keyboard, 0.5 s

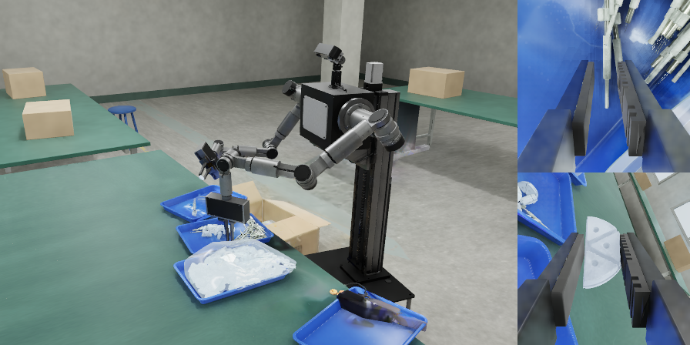R -243 700 1878, -15 18 -97, -55 -84 -7, 19. L -108 830 1551, 4 99 10, 89 1 -45, 13. Camera 864, 0 34 94, 100 0 0

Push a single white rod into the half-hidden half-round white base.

R> x19 L> d1 f7 x3
